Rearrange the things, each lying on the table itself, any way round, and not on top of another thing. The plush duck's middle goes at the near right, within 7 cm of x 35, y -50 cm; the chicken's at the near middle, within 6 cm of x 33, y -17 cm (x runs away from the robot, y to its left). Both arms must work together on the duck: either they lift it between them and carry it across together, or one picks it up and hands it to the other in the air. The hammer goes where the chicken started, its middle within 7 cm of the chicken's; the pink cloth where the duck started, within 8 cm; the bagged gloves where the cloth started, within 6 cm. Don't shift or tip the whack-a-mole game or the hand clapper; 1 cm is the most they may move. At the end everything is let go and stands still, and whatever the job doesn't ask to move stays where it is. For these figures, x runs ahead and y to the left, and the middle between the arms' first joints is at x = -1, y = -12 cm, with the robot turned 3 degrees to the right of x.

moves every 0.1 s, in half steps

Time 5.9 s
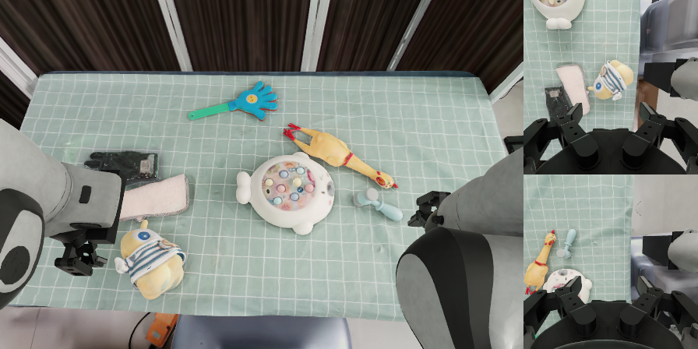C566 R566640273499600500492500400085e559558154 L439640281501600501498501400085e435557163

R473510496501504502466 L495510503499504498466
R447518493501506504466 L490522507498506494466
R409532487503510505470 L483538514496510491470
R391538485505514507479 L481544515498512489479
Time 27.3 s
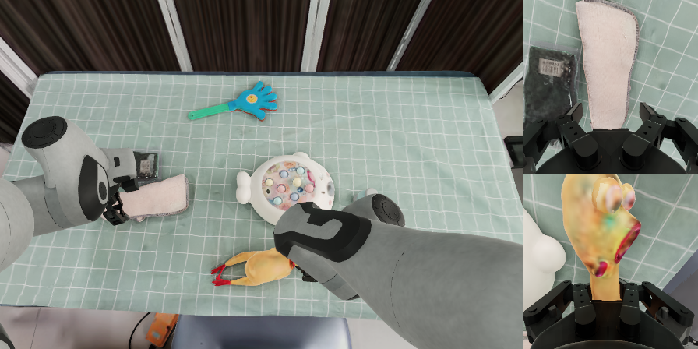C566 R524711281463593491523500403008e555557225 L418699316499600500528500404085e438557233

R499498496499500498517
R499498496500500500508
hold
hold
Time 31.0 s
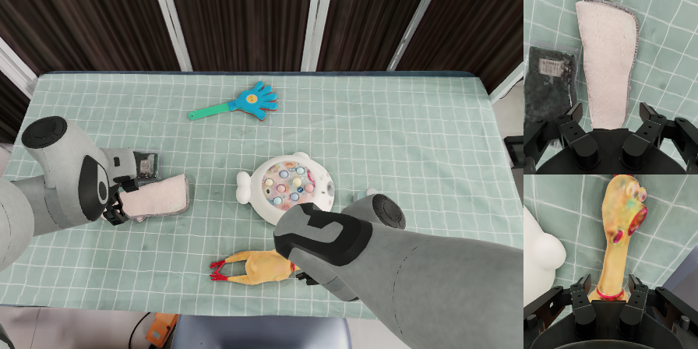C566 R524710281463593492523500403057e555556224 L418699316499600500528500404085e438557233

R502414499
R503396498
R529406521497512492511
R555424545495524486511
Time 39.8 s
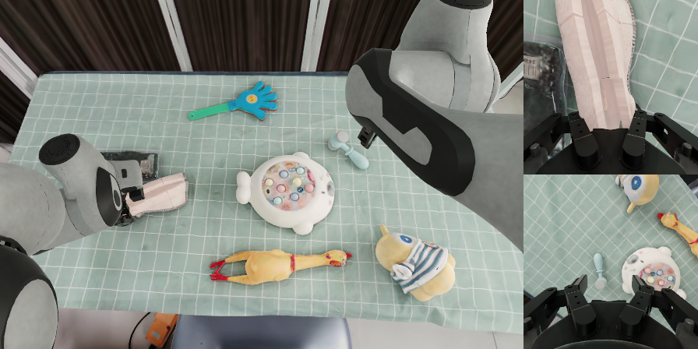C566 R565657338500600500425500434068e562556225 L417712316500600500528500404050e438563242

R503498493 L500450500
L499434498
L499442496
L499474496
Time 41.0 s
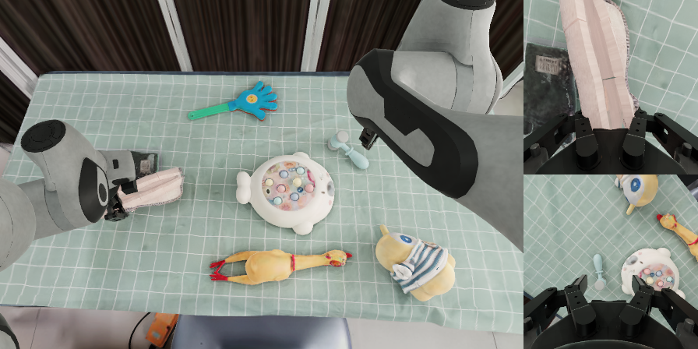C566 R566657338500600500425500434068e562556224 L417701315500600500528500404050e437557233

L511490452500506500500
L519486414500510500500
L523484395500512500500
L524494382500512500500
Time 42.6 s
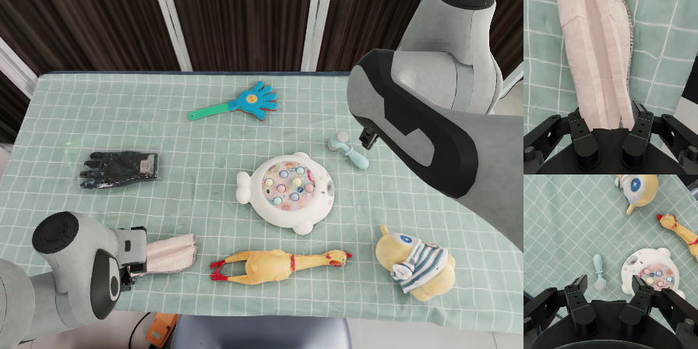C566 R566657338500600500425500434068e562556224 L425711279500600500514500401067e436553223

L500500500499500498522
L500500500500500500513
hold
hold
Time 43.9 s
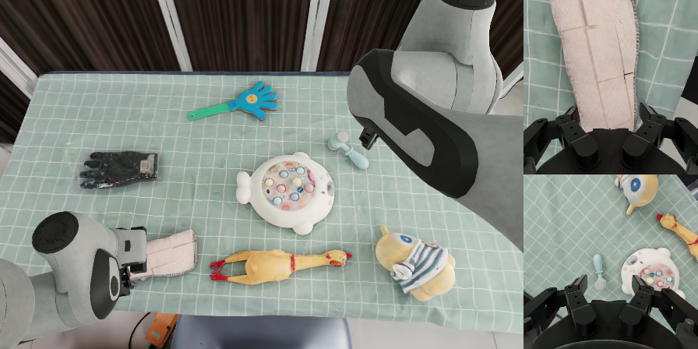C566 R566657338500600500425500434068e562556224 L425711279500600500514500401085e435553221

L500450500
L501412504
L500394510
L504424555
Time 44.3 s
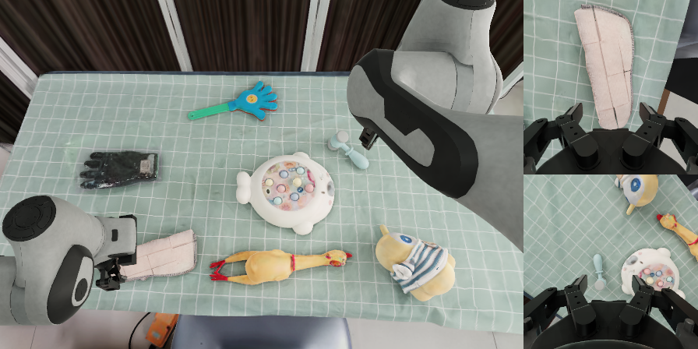C566 R566657338500600500425500434068e562556224 L425696281501600501514501401085e428550202

L511462594
L517504624
L515512625
L509508620499502498500
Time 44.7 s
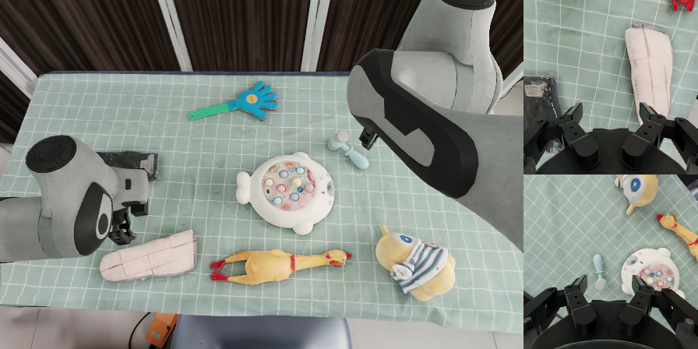C566 R566657338500600500425500434068e562556224 L428692304500600501514501401085e435551217

L509508617
L516516620
L516522620
L509532610
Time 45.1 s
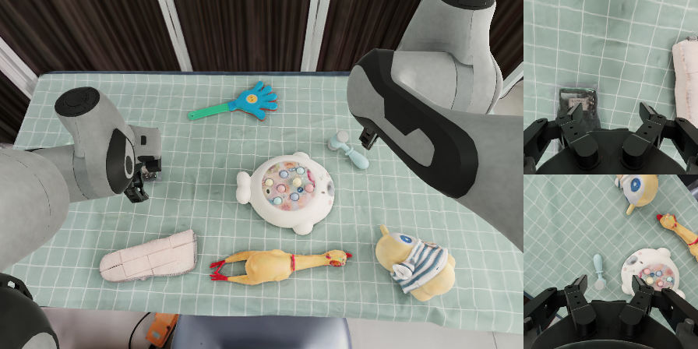C566 R566657338500600500425500434068e562556224 L431696331500600501513501401085e443561238

L507536602
L507534575
L507528556
L503512522
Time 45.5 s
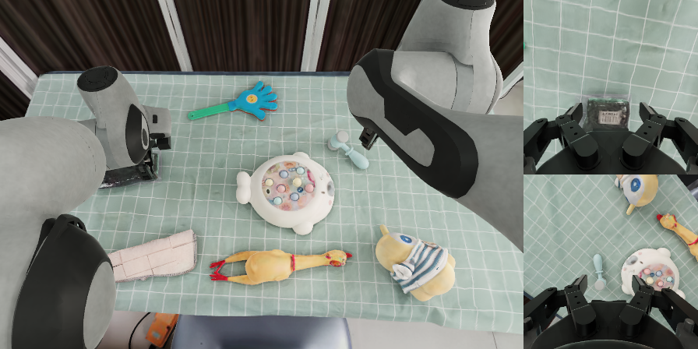C566 R566657338500600500425500434068e562556224 L432702345500600501513501401085e446569251

L499502506
L499498496
hold
hold
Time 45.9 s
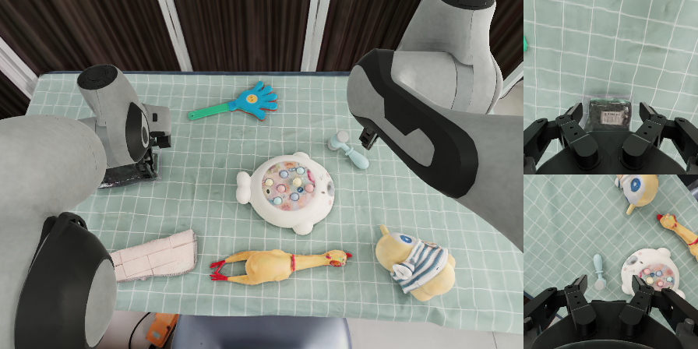C566 R566657338500600500425500434068e562556224 L432702346500600500513500401085e446570251

hold
hold
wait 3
L494520499
L488538501
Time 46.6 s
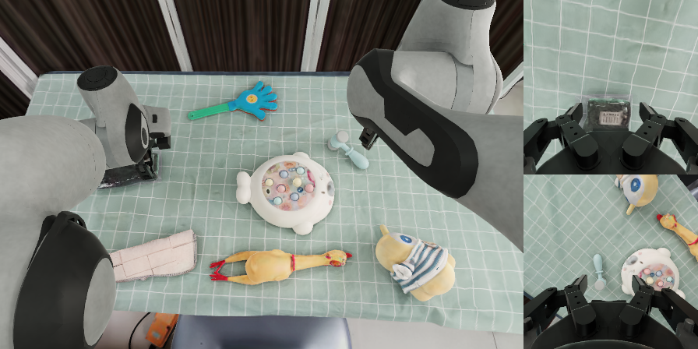C566 R566657338500600500425500434068e562556224 L432704345500600500513500401085e446571252

L491552504
L499548506
L503534505
L501528502
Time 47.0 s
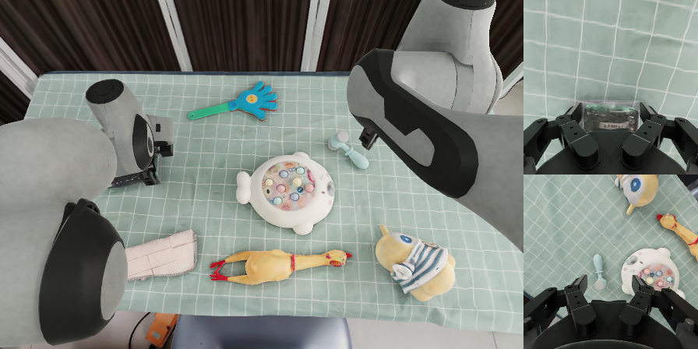C566 R566657338500600500425500434068e562556224 L431712345500600500513500401085e446575256

L498518501
L501508504
L501500504
hold
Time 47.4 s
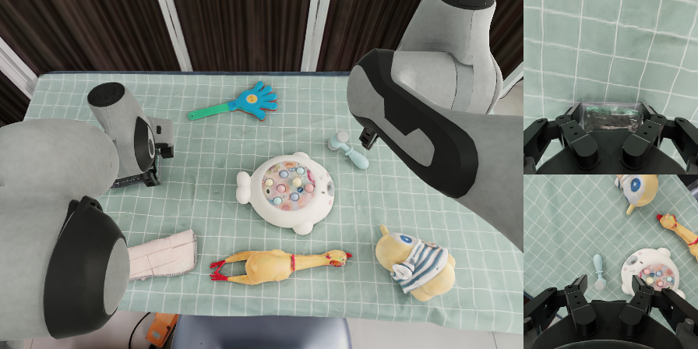C566 R566657338500600500425500434068e562556224 L431714345500600500513500401085e446576257

L500502500500502500475
L501502502500502500475
L501502502500500500479
L500504500498500501484
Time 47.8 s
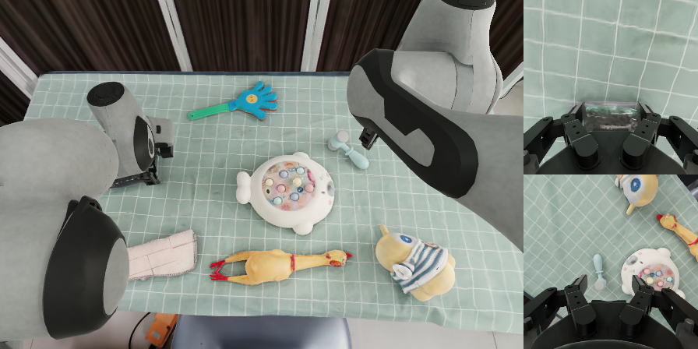C566 R566657338500600500425500434068e562556224 L431713346500600500512500401076e446575257

L500480500498500501484
L500454500500500500484
L500436500
L498434497
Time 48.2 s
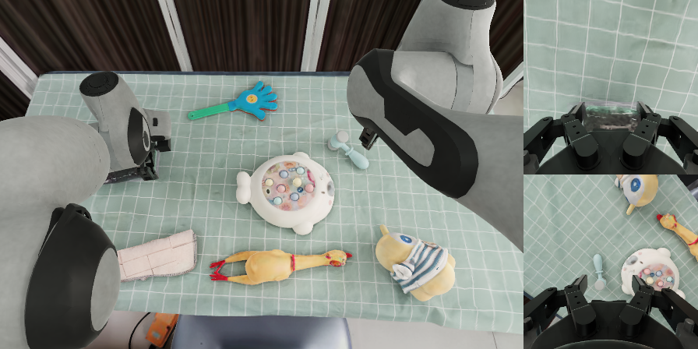C566 R566657338500600500425500434068e562556224 L431705346501600500513500401076e445572254

L498468497
L500492500
hold
L497496502
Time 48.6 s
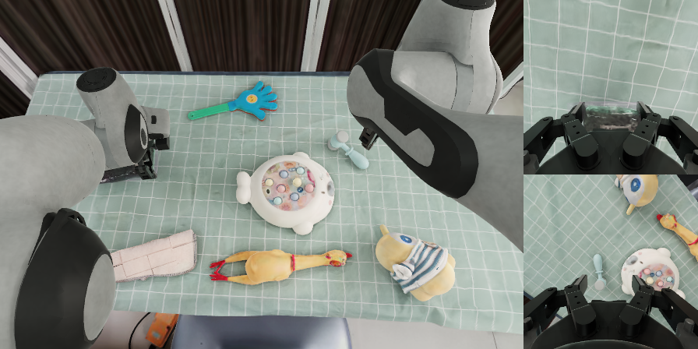C566 R566657338500600500425500434068e562556224 L431703345501600500513500401076e445571252

L497492502
L497496499
hold
hold
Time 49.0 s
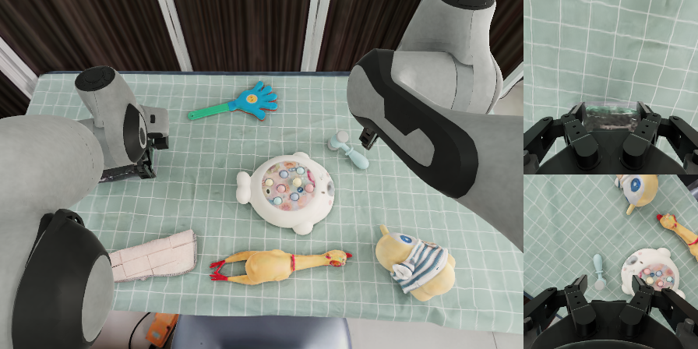C566 R566657338500600500425500434068e562556224 L431703346500600500513500401076e445570251

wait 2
L516494484
L534490467
L560486442500498500490
L569488431
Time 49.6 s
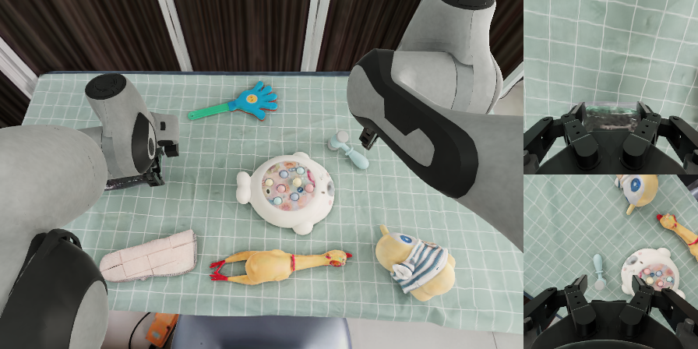C566 R566657338500600500425500434068e562556224 L440701338501600500513500401076e447566246

L575496422501496502490
L577502421
L558524439
L538540460
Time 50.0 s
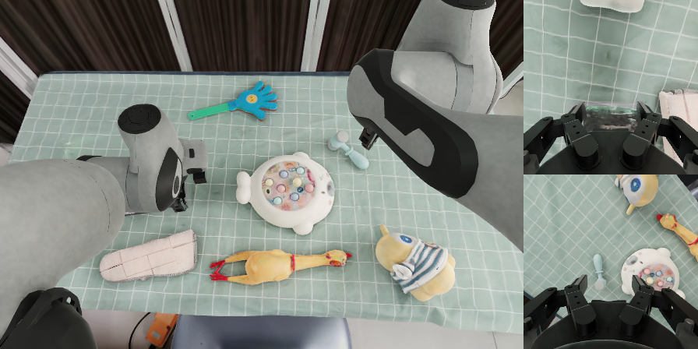C566 R566657338500600500425500434068e562556224 L454703323500600500514500401076e450561238

L509552489
L503550501
L499538506
L499532503
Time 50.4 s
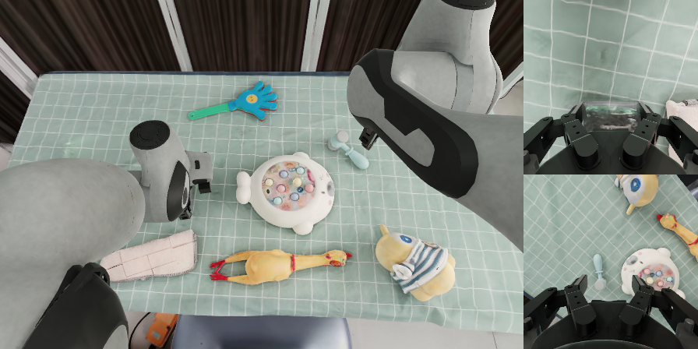C566 R566657338500600500425500434068e562556224 L455712322499600500515500401076e452565243

L503516501
L501506502
L501500502499498498514
L500502500499498498509
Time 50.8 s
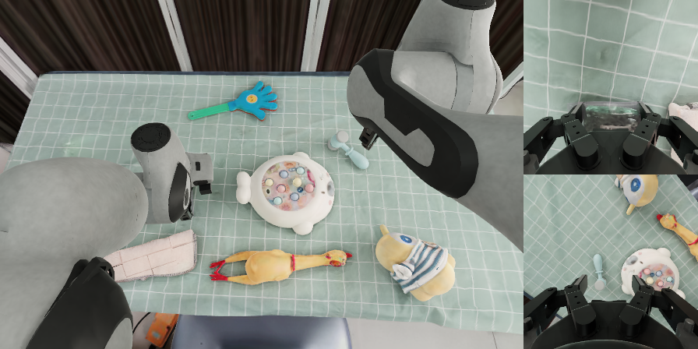C566 R566657338500600500425500434068e562556224 L455713322500600500515500401079e453566245

L501502502499500498509
hold
hold
hold
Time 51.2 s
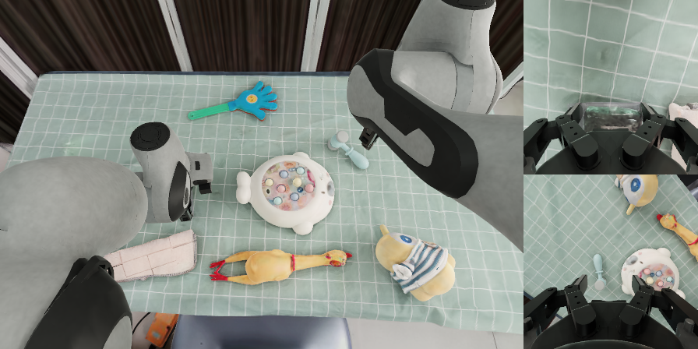C566 R566657338500600500425500434068e562556224 L455713322500600500515500401085e452566245

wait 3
L500476500
L500450500
L498412497
L496394491
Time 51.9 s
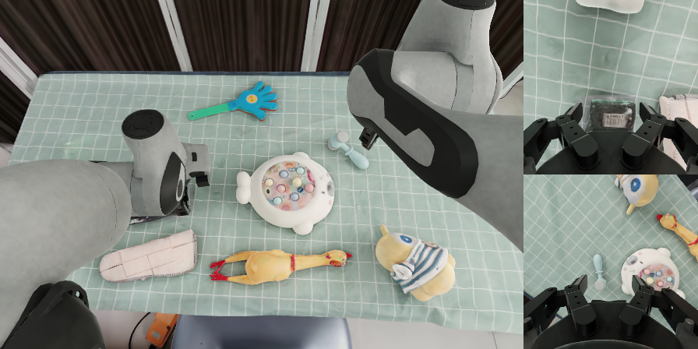C566 R566657338500600500425500434068e562556224 L455704323501600500515500401085e450562239

L492384481
L488384475
L485386467
L484388465
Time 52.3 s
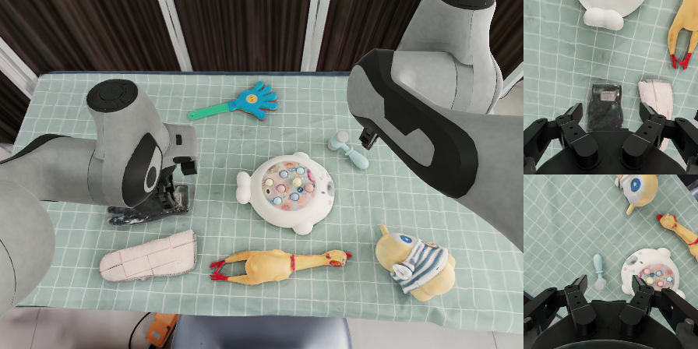C566 R566657338500600500425500434068e562556224 L453677319501600500515500401085e440552219

L485394467
L484400470
L487428477
L493448483
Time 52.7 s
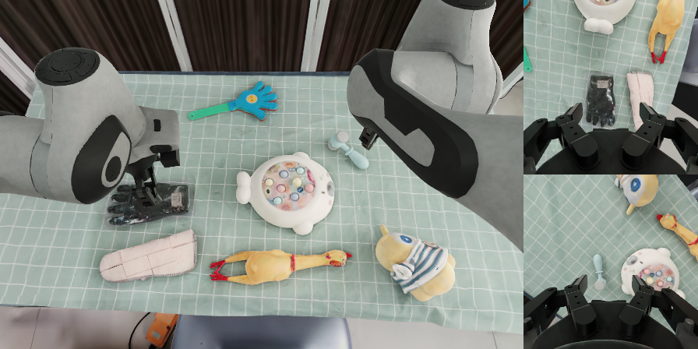C566 R566657338500600500425500434068e562556224 L450658313501600500515500401085e432549204

L497480492
L498496497
L497502499
L499502498
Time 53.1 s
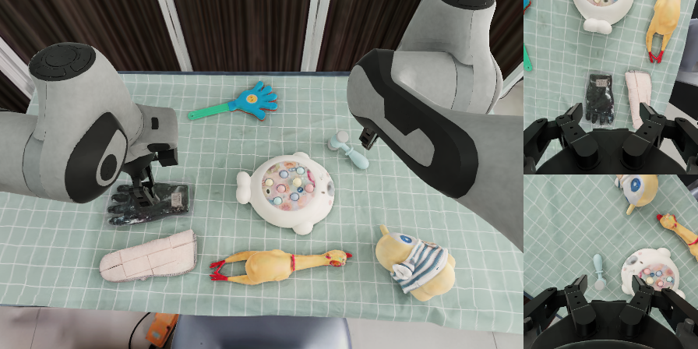C566 R566657338500600500425500434068e562556224 L450657313501600500515500401085e432549203

hold
hold
hold
hold
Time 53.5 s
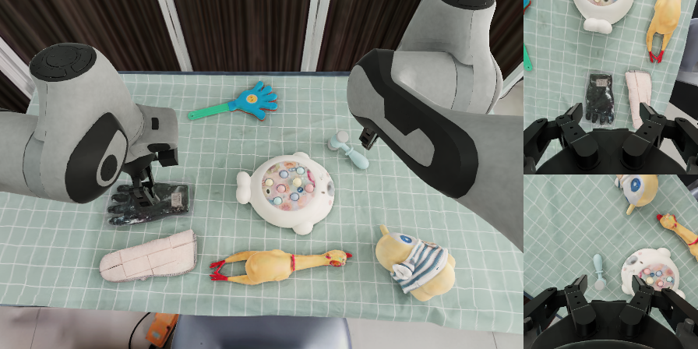C566 R566657338500600500425500434068e562556224 L450657313500600500515500401085e432549203

hold
hold
hold
hold
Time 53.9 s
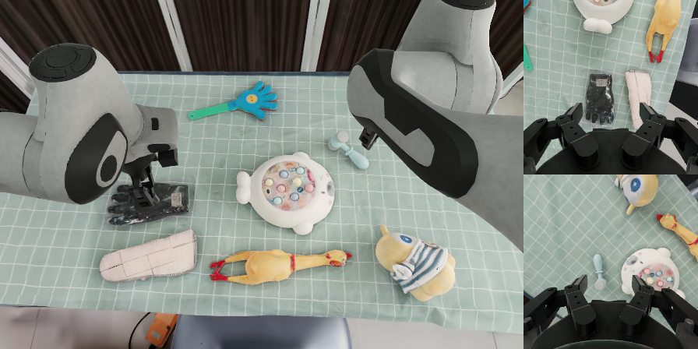C566 R566657338500600500425500434068e562556224 L450657313500600500515500401085e432549203

hold
hold
hold
hold
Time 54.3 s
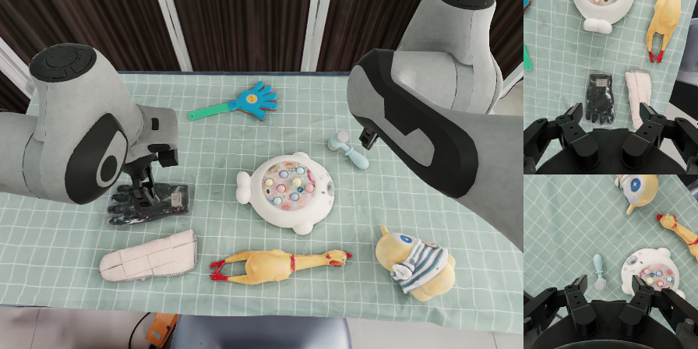C566 R566657338500600500425500434068e562556224 L450657313500600500515500401085e432549203

done
